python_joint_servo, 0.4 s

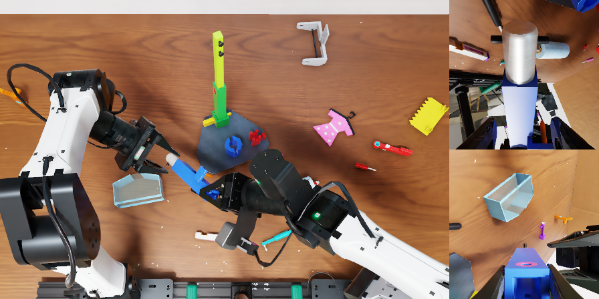R joints 50 72 43 -9 -24 -112, 191 66 188, 17 80 -57, 4 57 82, 26. L joints 4 104 79 -90 45 -33, 264 153 177, -23 -71 -66, 77 -55 32, 37. Camera 29 36 909, 33 0 -94, 0 -100 0
right.servo_j([0.876, 1.259, 0.749, -0.159, -0.417, -1.962])
right.gripper.move(0.026)
left.servo_j([0.070, 1.809, 1.376, -1.564, 0.777, -0.573])
left.gripper.move(0.037)

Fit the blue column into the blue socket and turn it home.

right.servo_j([0.863, 1.250, 0.733, -0.126, -0.373, -1.799])
right.gripper.move(0.000)
left.servo_j([0.077, 1.831, 1.409, -1.582, 0.756, -0.556])
